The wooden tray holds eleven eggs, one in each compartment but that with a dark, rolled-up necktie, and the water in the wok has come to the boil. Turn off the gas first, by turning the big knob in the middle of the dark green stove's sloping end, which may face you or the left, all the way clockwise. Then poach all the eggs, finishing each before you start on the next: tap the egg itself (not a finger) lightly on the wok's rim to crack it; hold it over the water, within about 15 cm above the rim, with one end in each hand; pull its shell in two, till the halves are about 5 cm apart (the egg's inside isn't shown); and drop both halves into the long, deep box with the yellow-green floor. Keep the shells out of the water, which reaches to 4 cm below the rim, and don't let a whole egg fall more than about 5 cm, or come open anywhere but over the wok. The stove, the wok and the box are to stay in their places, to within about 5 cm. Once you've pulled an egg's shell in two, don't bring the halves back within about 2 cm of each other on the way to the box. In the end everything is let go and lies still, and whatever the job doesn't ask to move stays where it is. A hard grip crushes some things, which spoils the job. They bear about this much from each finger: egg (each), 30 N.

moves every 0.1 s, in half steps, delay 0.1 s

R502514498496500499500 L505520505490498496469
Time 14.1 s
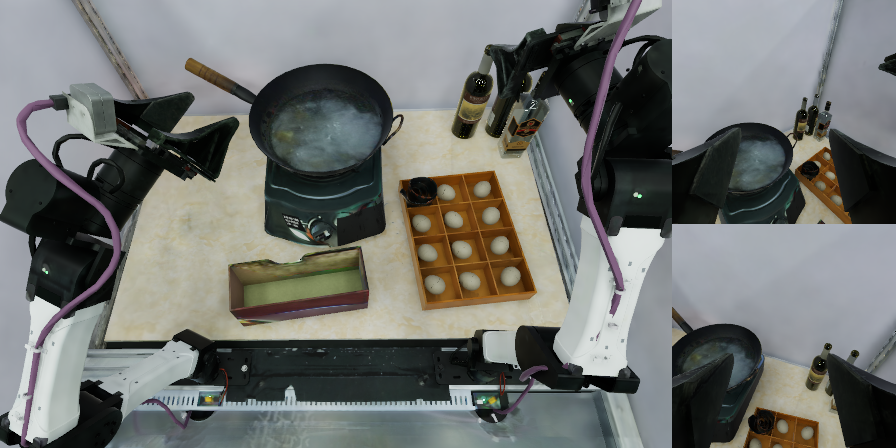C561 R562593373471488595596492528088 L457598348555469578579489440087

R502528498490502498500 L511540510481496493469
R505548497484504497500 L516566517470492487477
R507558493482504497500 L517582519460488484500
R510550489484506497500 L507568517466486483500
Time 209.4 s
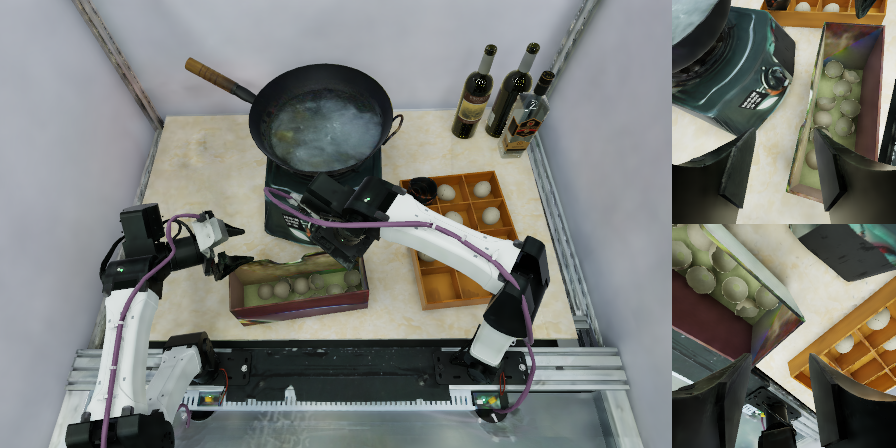C561 R505698341483594529561487578053 L452688343585532542538517409057

R587534514482496499500 L537428585526514490500
R571528513484498499500 L531432572526510492500
R565532512488494500500 L533436574524512492500
R563540510488492500500 L537436573524514490500
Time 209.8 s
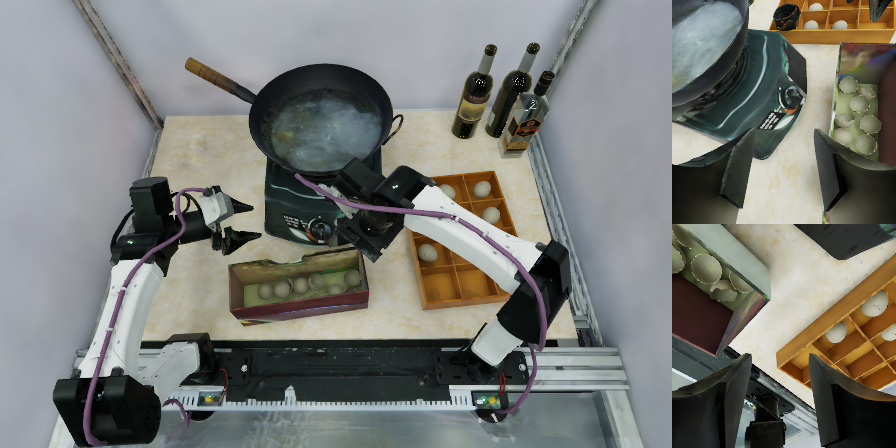C561 R517700345484596524563491577053 L455684354588528539534520408057

R577550510488492500500 L546424580528518488500
R567542513490496500500 L540434565526516490500
R562540516492494501500 L540436565524516490500
R558542515493492503500 L542436567526516488500
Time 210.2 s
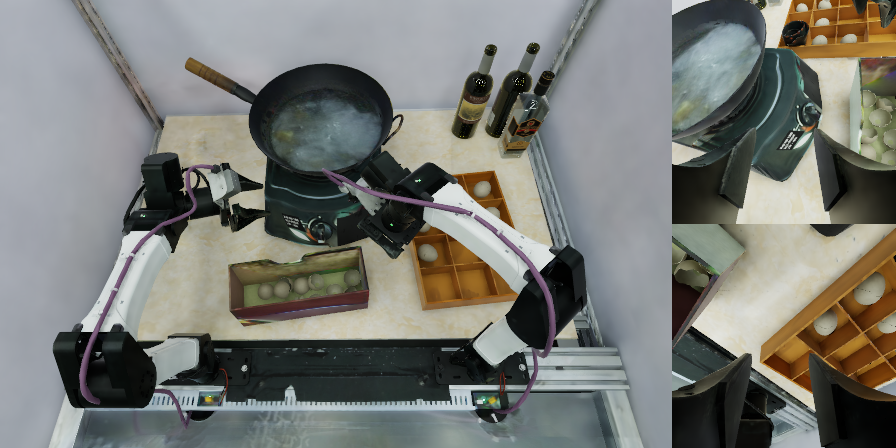C561 R529705348485597520564494577053 L460680365591523535529523407057

R570552517492492501500 L548434579527520486500
R563546512492494501500 L541444563524516490500
R559544513494492501500 L543444563524518490500
R555546513493490503500 L545440564526518488500
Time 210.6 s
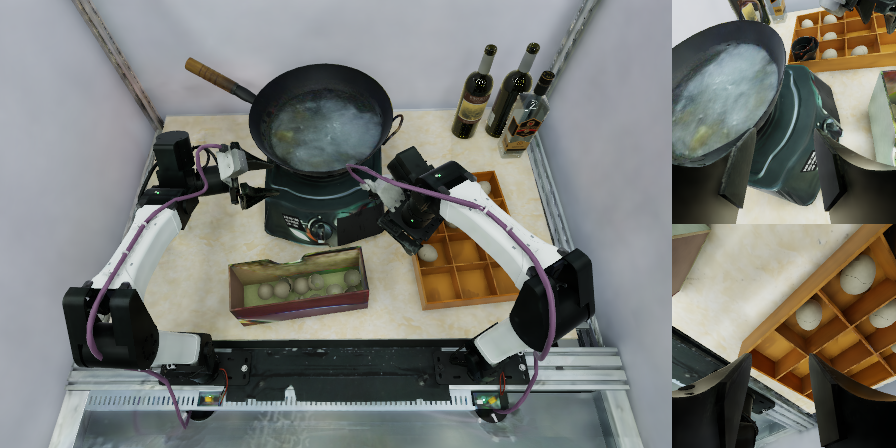C561 R539709351486597518565496576053 L464678376594517530524527407057

R565554514493492503500 L551440575527520486500
R557548511493494503500 L543452559522518489500
R541556507495492503500 L543454559522518489500
R524566502495490503500 L545450562524518490500
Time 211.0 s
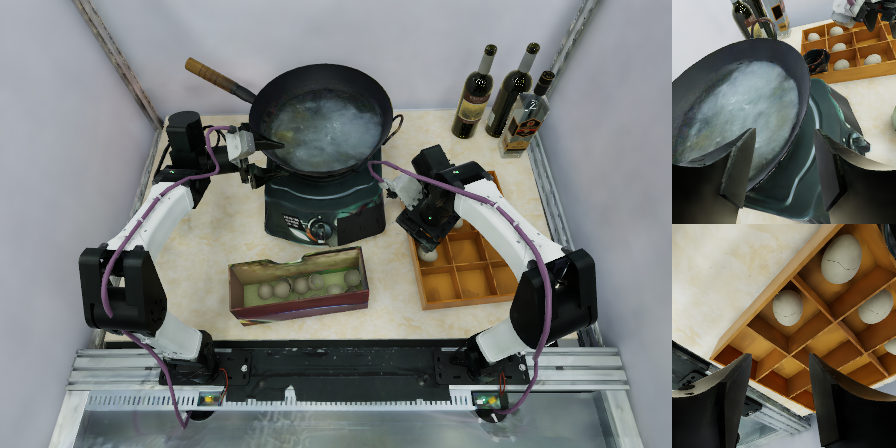C561 R549714355486598517565497576053 L469676388596512524519532407057

R520578499493492503500 L550448571524520488500
R519570497493494503500 L546458558520518489500
R512552500493496503500 L541462549518516491500
R503538496493496503500 L536460538518514491500
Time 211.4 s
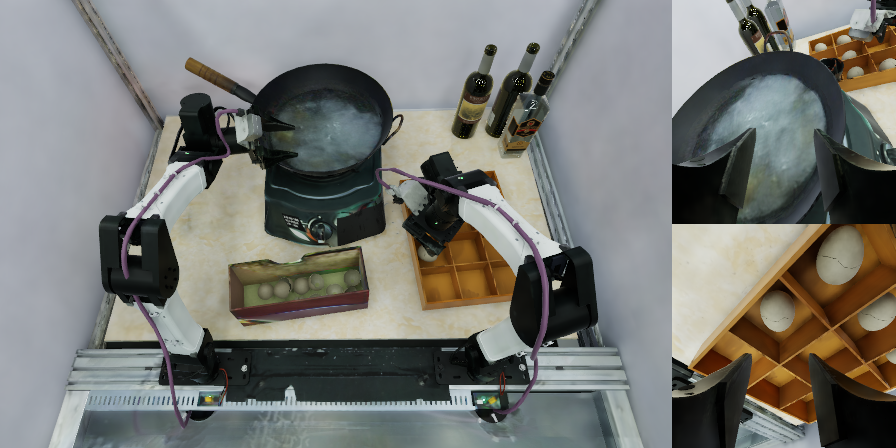C561 R552721355485597516563497577053 L474675399598506517513537408057

R497530491493496503500 L535456536520512491500
R500530488491496503500 L532460529515512492500
R501530484489496502500 L529464523513510494500
R501530482489498502500 L526464516513508494500
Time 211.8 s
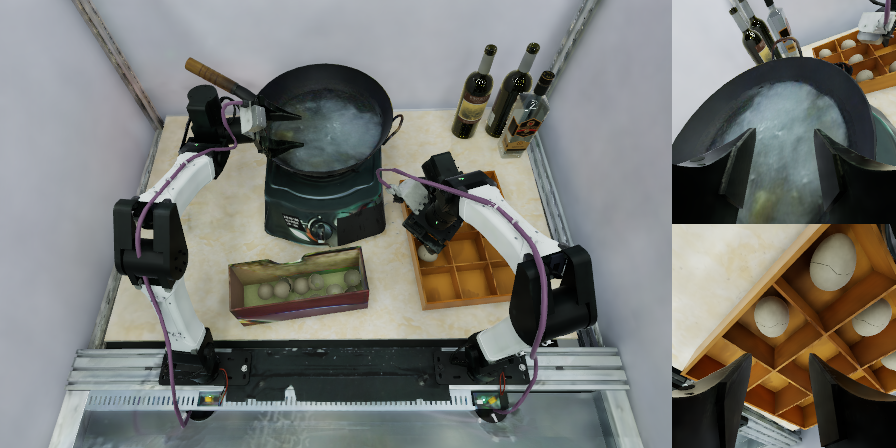C561 R552722357484597518563496578053 L477675405599503512510541409057

R501526482489498502500 L524464512511506496500
R502516488492500501500 L524466512511506496500
R501506496 L526466514509506495500
L524470514509506495500
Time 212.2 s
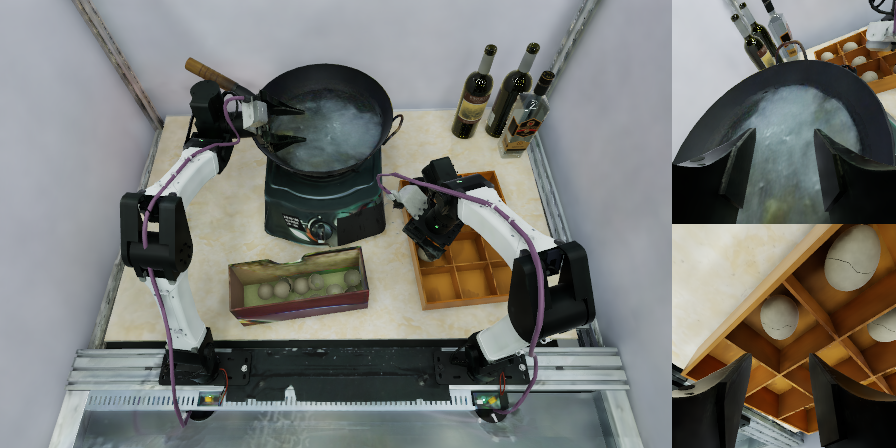C561 R552726355483598513562500579053 L479674408600501509508543410057

L523474510507504497500
L520472503507502497500
L518470499507502497500
L517468497507502497500
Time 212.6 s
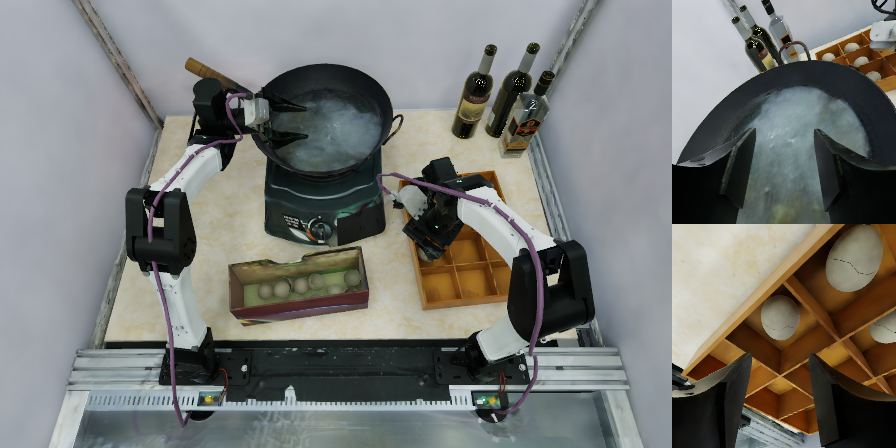C561 R552726355483598513562500579053 L479674410600500508507544410057

L516470499507502497500
L516472499506500499500
L514476498
L508484499
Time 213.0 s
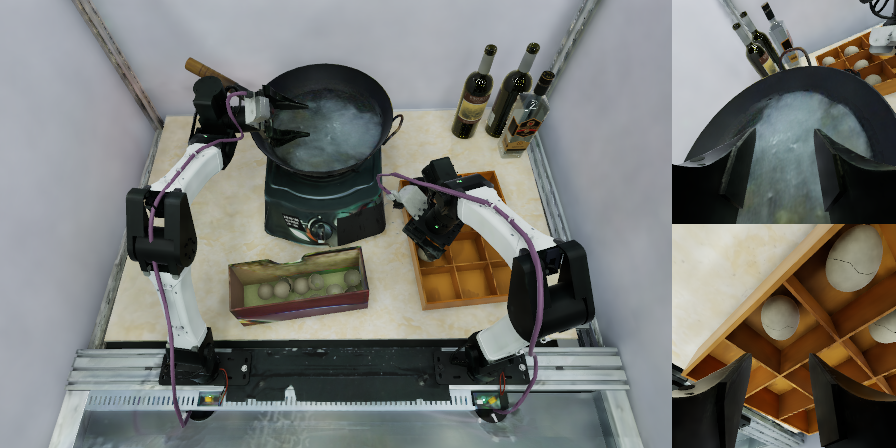C561 R552726355483598513562500579053 L481672410600499506506545411057

L502492502
L495494503
L495494503
L495496503
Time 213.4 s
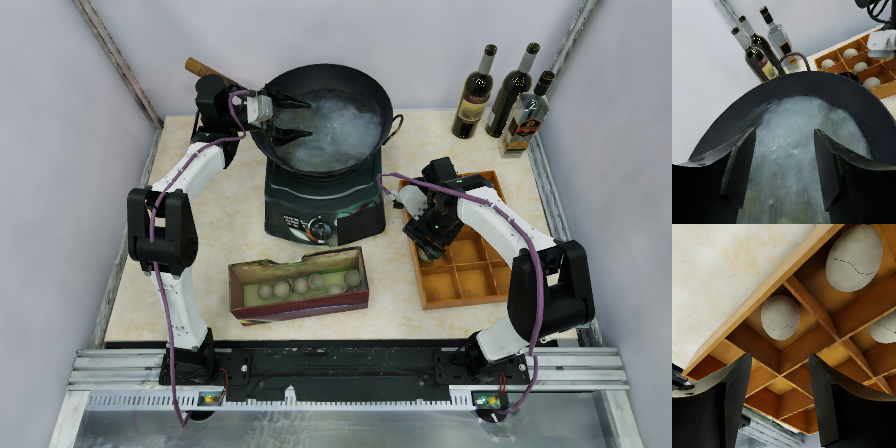C561 R552726355483598513562500579053 L482671409600499505505546411057

L495496503
L496494501
L496492501
L496492499
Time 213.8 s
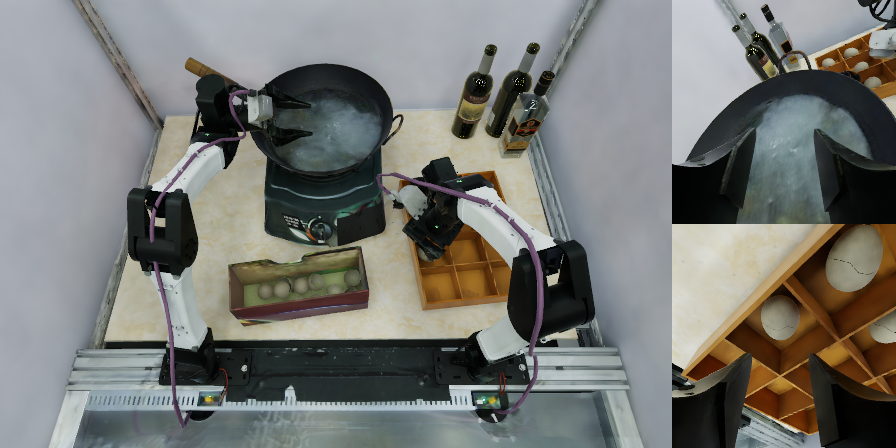C561 R552726355483598513562500579053 L482671410600499506506545411057

L496492499
L498492498
L500492498
L501492496
L498492498
L498492498
L500494498
L501494496
L500496498
